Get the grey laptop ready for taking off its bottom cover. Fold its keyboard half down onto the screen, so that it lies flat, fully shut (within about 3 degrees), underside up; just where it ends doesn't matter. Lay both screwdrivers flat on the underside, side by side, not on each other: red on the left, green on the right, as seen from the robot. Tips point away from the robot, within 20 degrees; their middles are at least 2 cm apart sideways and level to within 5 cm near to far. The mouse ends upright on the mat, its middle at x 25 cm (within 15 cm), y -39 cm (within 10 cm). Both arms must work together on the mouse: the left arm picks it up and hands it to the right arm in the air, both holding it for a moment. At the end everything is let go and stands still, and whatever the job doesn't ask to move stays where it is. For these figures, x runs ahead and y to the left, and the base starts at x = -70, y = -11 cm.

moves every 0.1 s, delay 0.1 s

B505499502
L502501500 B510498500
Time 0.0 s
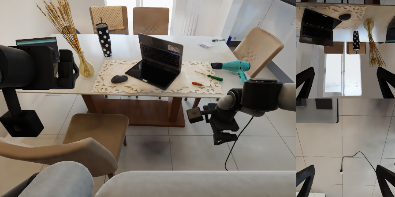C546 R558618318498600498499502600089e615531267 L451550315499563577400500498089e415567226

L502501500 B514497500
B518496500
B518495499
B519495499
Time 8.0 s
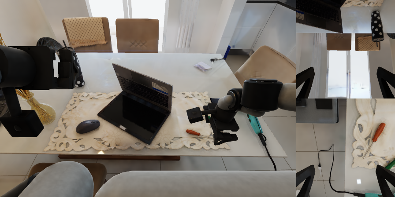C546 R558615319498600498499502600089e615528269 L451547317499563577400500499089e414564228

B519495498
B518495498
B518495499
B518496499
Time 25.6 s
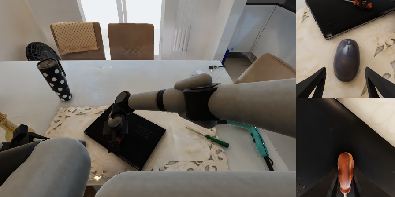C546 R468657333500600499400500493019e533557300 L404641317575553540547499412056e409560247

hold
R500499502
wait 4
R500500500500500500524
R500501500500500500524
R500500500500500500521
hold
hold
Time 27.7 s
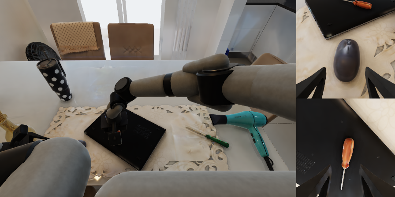C546 R471642333500600500402500479041e540547304 L404641317575553540547499412056e409560247

R555501500501490498500
R564504501501489498500
R573505503502488497500
R574504502502487497500
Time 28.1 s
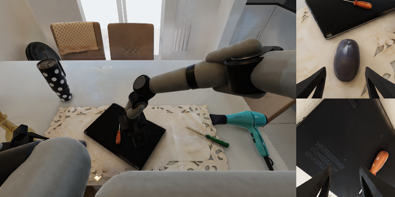C546 R491642332501600501407501464041e554540305 L404641317575553540547499412056e409560247

R572504500501486497500
R571503501501487497500e540487492
R572503500501487498500e540488489
R573504498501487498500
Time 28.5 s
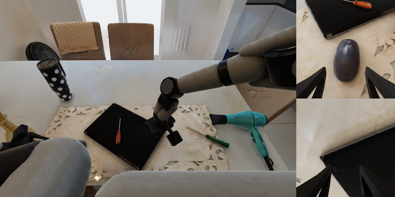C546 R519644332503600505416505445041e569534303 L404641317575553540547499412056e409560247

R574505497501487497500
R570503498501487497500
R570503498501488498500
R569503499502488499500
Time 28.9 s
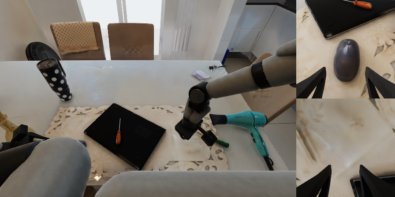C546 R547646331505600507429508430041e582528297 L404641317575553540547499412056e409560247

R567503499501488498500
R562503498501488498500
R548502500501491499500
R542501501501493499500
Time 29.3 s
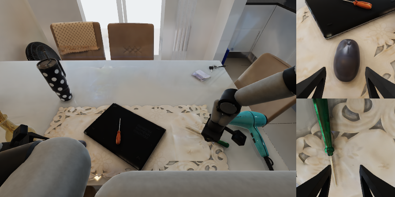C546 R572647330505599509443510418041e590525292 L404641317575553540547499412056e409560247

R528501502501495499500e514503490
R520501500501497499500e513504492
R512502497
R503503495
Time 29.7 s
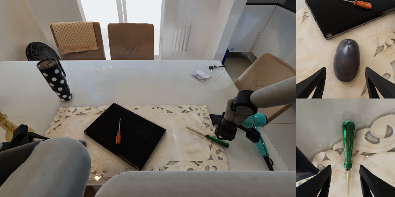C546 R583647332506599512449514415041e595525288 L404641317575553540547499412056e409560247

R499502498
R499502498
R499502498
R499502498
R500502498
R500502498
hold
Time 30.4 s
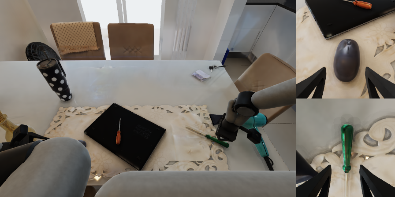C546 R584647331506599511449513415041e595525288 L404641317575553540547499412056e409560247

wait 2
R501505501
R501509501
R501519501
R501525504
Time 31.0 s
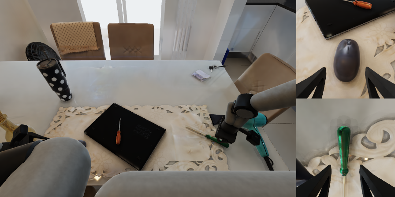C546 R584650330506599510449512415041e595528289 L404641317575553540547499412056e409560247

R501527503
R499524504
R499518506
R500514505
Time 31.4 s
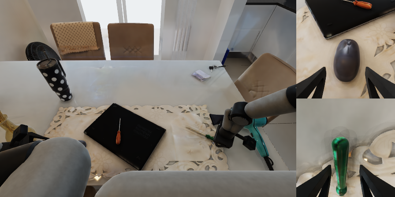C546 R585660330506599509449511415041e593535291 L404641317575553540547499412056e409560247

R499507505
R499503505
R499503504
R499503504
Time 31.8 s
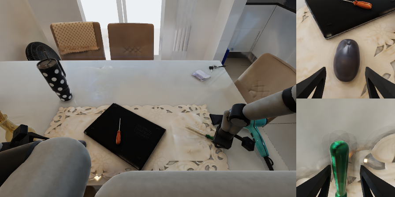C546 R585662330506599509449510415042e593537292 L404641317575553540547499412056e409560247

R499502504
R499502504
R499502504
R499502504
R499502504501500500460
R499503504501500500460
R501502505502500500472
R502502504502500499481
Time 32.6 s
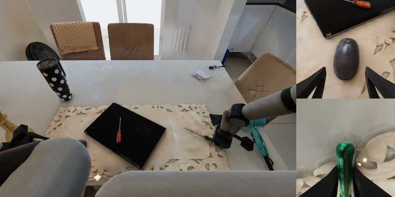C546 R584662330505600508449510415019e593538292 L404641317575553540547499412056e409560247

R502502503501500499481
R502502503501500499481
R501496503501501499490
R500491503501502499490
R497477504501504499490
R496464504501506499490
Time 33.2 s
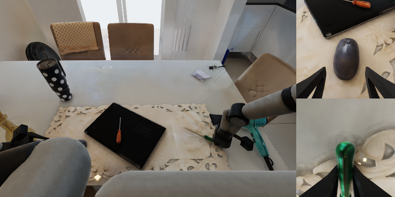C546 R583660330505600508448509415019e593536292 L404641317575553540547499412056e409560247

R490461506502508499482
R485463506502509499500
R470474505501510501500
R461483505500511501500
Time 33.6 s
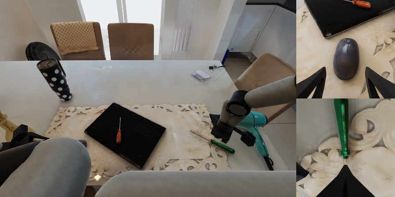C546 R577647330505600508439509421000e594527290 L404641317575553540547499412056e409560247

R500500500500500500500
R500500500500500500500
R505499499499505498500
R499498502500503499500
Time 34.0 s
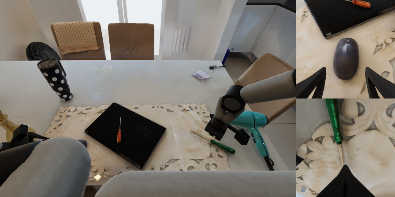C546 R572645330505600507434508425000e593525290 L404641317575553540547499412056e409560247

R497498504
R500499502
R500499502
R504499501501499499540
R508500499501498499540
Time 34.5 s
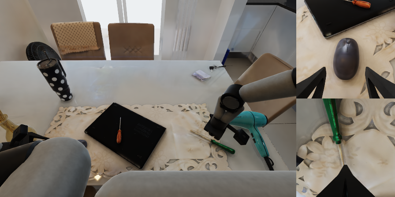C546 R572645331505600507434508425004e593525290 L404641317575553540547499412056e409560247

R518502493500495500533
R527502490500493500513
R534505487500493499500
R531507489500493500500
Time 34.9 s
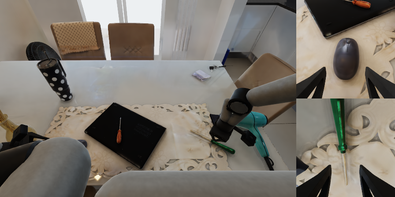C546 R579646328505600508440509420041e595525288 L404641317575553540547499412056e409560247

R522513493500495500500
R517519496500497500500
R509519497
R503516497
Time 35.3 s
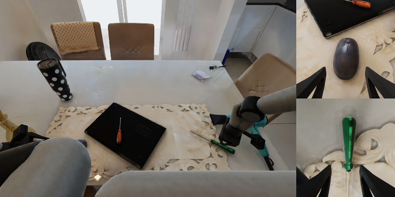C546 R587650326504599509446510416041e597527286 L404641317575553540547499412056e409560247

R499509500
R499504500
hold
hold
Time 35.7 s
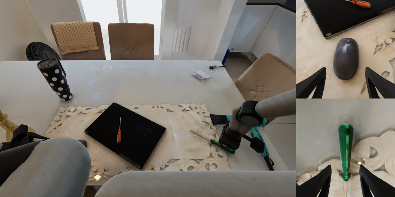C546 R587654325504600508446509416041e597529287 L404641317575553540547499412056e409560247

hold
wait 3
R501502499
R502504499
R502505499
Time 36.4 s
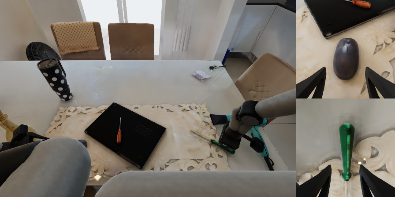C546 R587654326504600508446509416041e597530287 L404641317575553540547499412056e409560247

R501505499499500500500
R500503500
R501504500
R501504500
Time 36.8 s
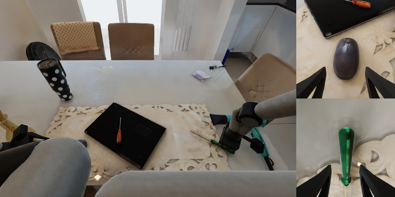C546 R588656325504600507446508416041e597531288 L404641317575553540547499412056e409560247

R501505499499500500500
R501505499
R500503500
R500503500
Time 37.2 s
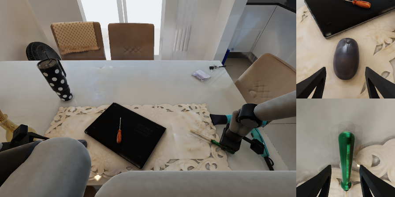C546 R589658325504600506447508416041e597533288 L404641317575553540547499412056e409560247

R500504501499501501500
R500505501
R500505501
R499505500
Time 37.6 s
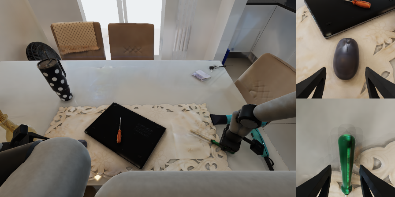C546 R589659325504600505446507416041e596534289 L404641317575553540547499412056e409560247

R499505501
R499506501
R499505501
R499504501
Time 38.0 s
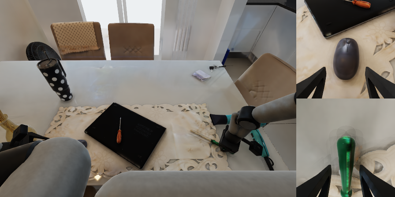C546 R589661325504600505446506416041e596536289 L404641317575553540547499412056e409560247

R499503501
R499502502
R499502501
R500502502
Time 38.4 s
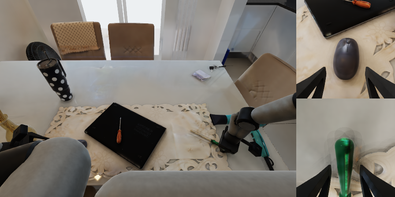C546 R589662324503600505446506416041e596537289 L404641317575553540547499412056e409560247

R500500500
hold
hold
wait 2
R501499501
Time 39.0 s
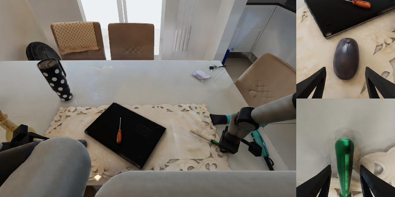C546 R589662324503600505446506416041e596537289 L404641317575553540547499412056e409560247

hold
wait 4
R500499500
hold
hold
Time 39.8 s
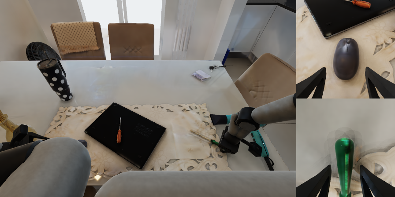C546 R589662324503600505446506416041e596537289 L404641317575553540547499412056e409560247

hold
hold
R500499500499500500460
R500499500499500500460
R500500500499500500473
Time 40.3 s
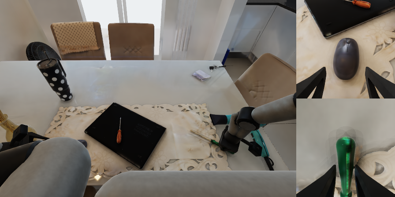C546 R589662325503600506446507416023e596536289 L404641317575553540547499412056e409560247

R500500499499500500482
R500500499499500500482
R500500500500500500482
R499496500
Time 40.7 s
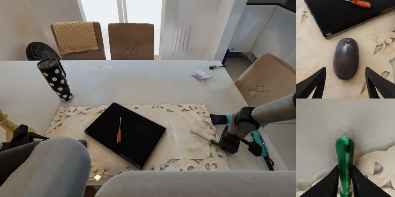C546 R589662325503600505446506416019e596536289 L404641317575553540547499412056e409560247

R498491500500501500490
R496478501500504500490
R496469501500506500490
R491464504500506500490
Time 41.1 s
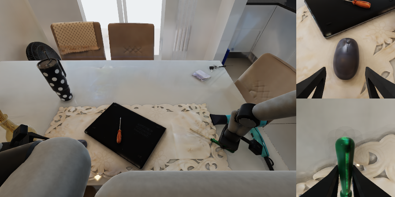C546 R587656324502600504443505418019e597532288 L404641317575553540547499412056e409560247

R486465505500507499490
R474475504501509500490
R465482507502509500490
R454491505500510500490
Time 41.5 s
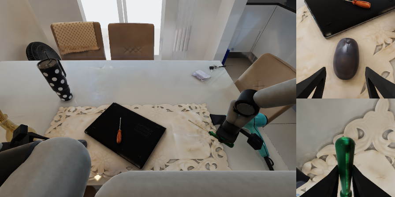C546 R581645325503600503436504424019e597524286 L404641317575553540547499412056e409560247

R444497505500511500490
R434500505500512502490
R433503500498512501490
R434503501499512500490
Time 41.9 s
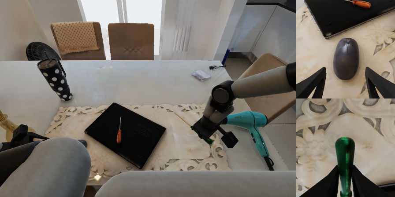C546 R560642328503600503423504436019e592525291 L404641317575553540547499412056e409560247

R432502503499513501490
R434501505500513501490
R434501506500513501490
R433501505500513501490
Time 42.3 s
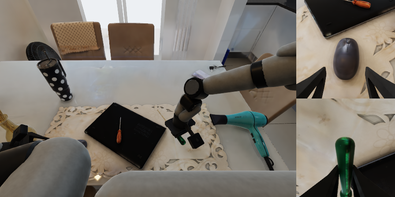C546 R530642329502600500411502454019e581532299 L404641317575553540547499412056e409560247

R432502505500514501490e470524513
R433502503500514501490e468526511
R434502502499513501490
R442503501499511501490
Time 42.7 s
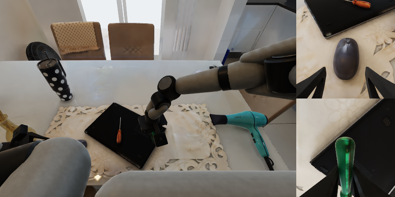C546 R504642331501600500404501473019e569540304 L404641317575553540547499412056e409560247

R447502502499511501490
R461510500499509500490
R471517500500508500490
R483524499500506500490
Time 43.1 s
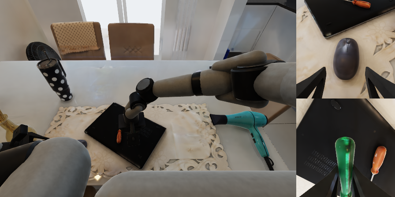C546 R485644332499600499401499486019e556548305 L404641317575553540547499412056e409560247

R491526500500505500490
R496520500500504500490
R497514499
R497511499
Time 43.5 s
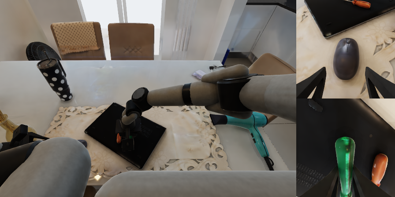C546 R482653332500600499400500492019e552555304 L404641317575553540547499412056e409560247

R498510500
R499507499
R498503499
hold
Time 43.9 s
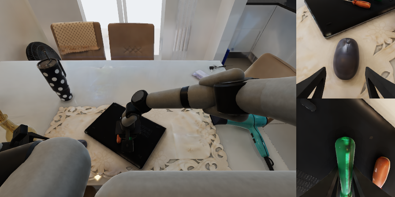C546 R482655332500600499400500493019e550556304 L404641317575553540547499412056e409560247

hold
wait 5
R500500500500500500524 L500500500500500500535
R500500500500500500524 L500500501500500500535
R500500500500500500521 L500500501500500500521
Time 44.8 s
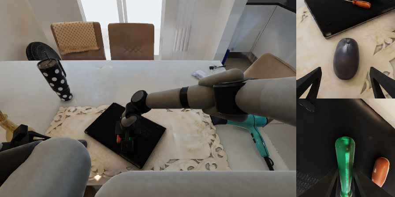C546 R481655332500600499400499493029e550556304 L404641317575553540547499412077e409560247

hold
hold
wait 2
R500496500499502500500 L502503501
R500491500498503500500 L505506502
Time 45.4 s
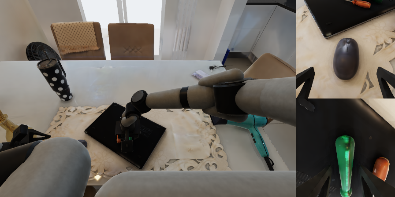C546 R481655332499600499400499493041e551556304 L404641317575553540548499412089e409560247

R502481500496507500500 L511512506501499500500
R503470502495510500500 L515517510
R509466504493514501500 L517519510
R515467503491517502500 L514518509
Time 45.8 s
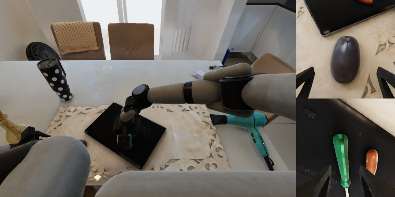C546 R480647331497600492400497504041e555553305 L408647319574554540548498412089e411564246

R529474503489521505500 L510517509
R538479503488523508500 L507518508
R549487504487527511500 L509518508
R552489504487530513500 L510517508
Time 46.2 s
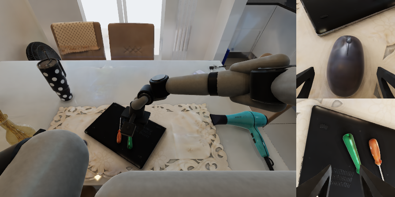C546 R490636330482596478406490533041e570548303 L412654321574554541549499413089e414573246

R554491503486531514500 L508514506
R554491501486531514500 L506509505
R554492500486530514500 L503504503
R552491500486530515500 L501501502
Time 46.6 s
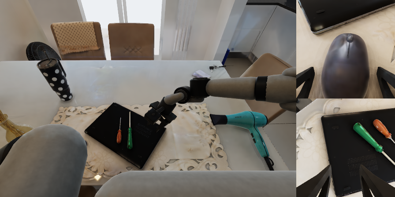C546 R509631331452584474431483571041e593545294 L415660323574553541549499413089e418579248

R551490501486530515500
R551490499486529515500
R546490499487526514500e530497465
R542491499489524512500e524497468
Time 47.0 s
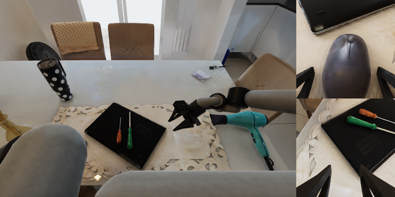C546 R528627331427567484470489595041e608543281 L415660323574553541549499413089e418579248

R533494497491519510500
R526495498492515508500
R517496499495510506500
R511496500498507504500
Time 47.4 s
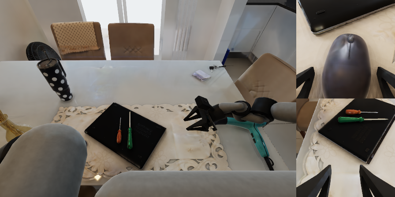C546 R540624331417556496494499600041e614542272 L415660323574553541549499413089e418579248

R505497500499503502500
R501498500
R499498500
R499498500
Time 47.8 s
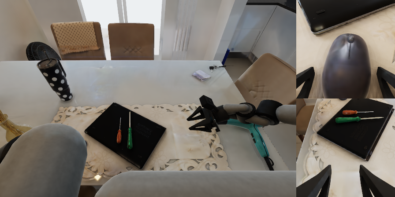C546 R542624331416554500500500600041e615541270 L415660323574553541549499413089e418579248

hold
hold
hold
hold
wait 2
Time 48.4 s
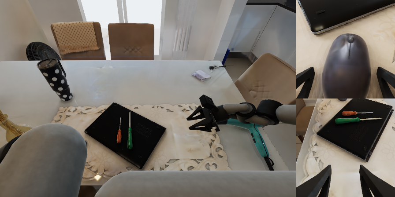C546 R542623331415553500500500600041e615541270 L415660323574553541549499413089e418579248

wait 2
R500500500500500500540 L500500500500499501460
R501500500500500500540 L500500500500499501460
R501500500500500500535 L500500501500500500460
R501501500500501500516 L499502499500499500460
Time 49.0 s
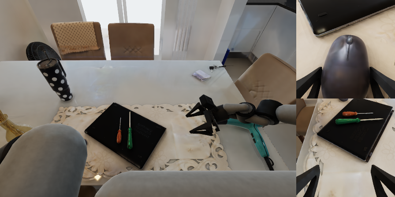C546 R542623331415553500500500600079e615541270 L415659324574553542549500413066e418579248

R500501500500501500506 L500502498500500500460
L501501499500500500460
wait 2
L502495501
L503490500
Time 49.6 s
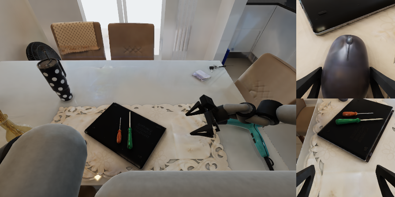C546 R542623331415553500500500600088e615541270 L415659324574553542549500413066e417578248

L505477499500502500490
L505467500500503500490
L511459501499505501490
L516455501499505501490
